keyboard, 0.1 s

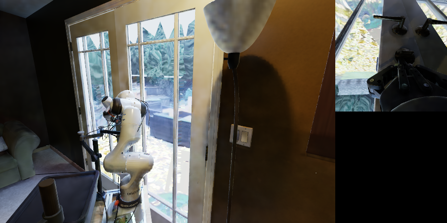R -405 504 1527, 32 78 54, -84 -2 54, 0. Camera 813, 0 25 97, 100 0 0

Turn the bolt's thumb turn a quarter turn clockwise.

> a4 r3 s3 x1
